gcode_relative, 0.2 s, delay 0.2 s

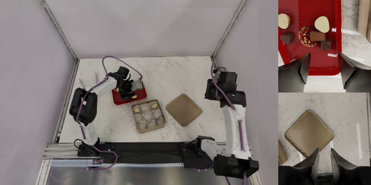R 247 -339 251, 66 -9 -75, -13 -99 0, 23. L 352 122 76, 14 -38 -91, -99 -14 -10, 55. Camera -164 13 974, 51 3 -86, 0 -100 -3

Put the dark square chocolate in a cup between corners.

T1 G91 G1 X0.0 Y0.0 Z0.0 A0.0 B0.0 C0.0 S23.0
T2 G91 G1 X1.1 Y0.3 Z-16.2 A0.7 B1.8 C1.3 S44.3
